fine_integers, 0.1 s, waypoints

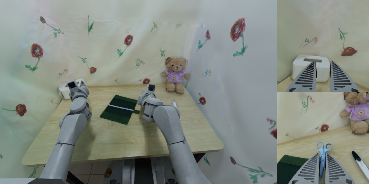R 463 -24 69, 83 3 -55, -10 -97 -20, 19. L 525 433 141, 88 45 -16, 47 -87 15, 45. Base. Camera -112 24 578, 78 -1 -63, -1 -100 -1
46316,-2362,6939,-26432,2781,-14123,1931,52532,43327,14100,-21409,-6887,-18795,4526,0,0,0

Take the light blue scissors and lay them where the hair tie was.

45980,-1774,7407,-25913,2685,-13726,0,51531,41861,14629,-21585,-6949,-18852,4622,-55,55,-3
